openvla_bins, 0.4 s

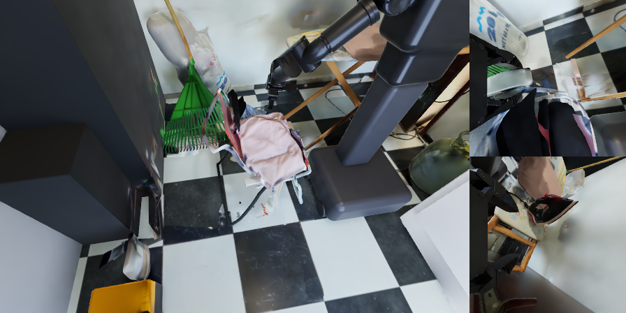R 1228 -743 1101, -48 -17 86, 78 -52 34, 94. L 220 -330 1468, -5 40 91, -7 91 -41, 54. Camera 651, -1 -59 -81

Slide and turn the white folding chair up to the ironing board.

128 128 128 128 128 128 255 133 124 130 127 132 131 18
